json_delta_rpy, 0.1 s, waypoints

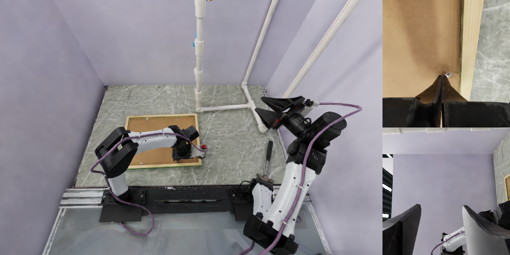R 230 -256 422, 86 50 -1, -1 0 -100, 52. L 183 51 30, -5 -15 -99, -100 1 5, 0. Camera -123 6 855, 52 -3 -86, -2 -100 2

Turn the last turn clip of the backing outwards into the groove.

{"right": {"position": {"x": -0.2, "y": 0.1, "z": 0.0}, "rotation": {"roll": 0.0, "pitch": -0.4, "yaw": -0.1}}, "left": {"position": {"x": -13.1, "y": 18.9, "z": -20.8}, "rotation": {"roll": 6.1, "pitch": 1.3, "yaw": 22.2}}}
